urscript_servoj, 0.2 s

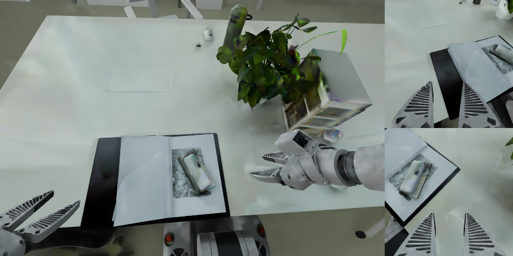R joints 43 -45 -124 -110 121 -46 -21, 519 -82 116, 26 23 -94, 69 -73 1, 69. L joints 120 66 -60 -113 -50 59 -37, 446 485 148, 58 -22 -78, -35 -94 0, 69. Camera 399 174 627, 46 -8 -88, -6 -100 6
servoj([0.7568, -0.7803, -2.1560, -1.9125, 2.1104, -0.8114, -0.3603]) # right
rq_move(109) # right
servoj([2.1005, 1.1575, -1.0406, -1.9718, -0.8675, 1.0233, -0.6496]) # left
rq_move(108) # left

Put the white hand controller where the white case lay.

servoj([0.7593, -0.9033, -2.1566, -1.9489, 1.9396, -0.8799, -0.2241]) # right
rq_move(105) # right
rq_move(105) # left
